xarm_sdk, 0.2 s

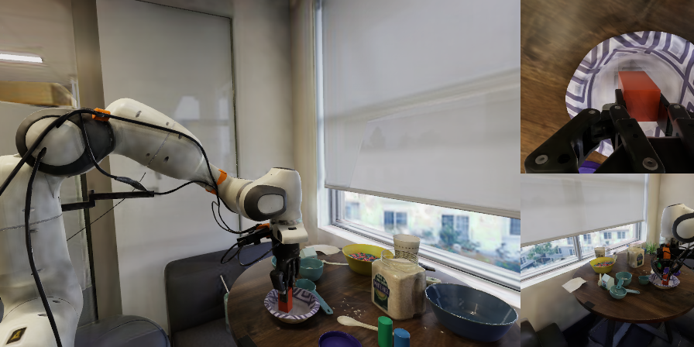R 518 16 55, -1 0 -100, 87 50 0, 30. Camera 166 -554 439, 44 89 -7, 89 -45 -3
arm.set_servo_cartesian([517.6, 16.1, 55.1, -179.7, -0.3, 120.0])
arm.set_gripper_position(293)

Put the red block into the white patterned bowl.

arm.set_servo_cartesian([516.2, 15.6, 51.3, -179.9, -0.3, 120.1])
arm.set_gripper_position(46)
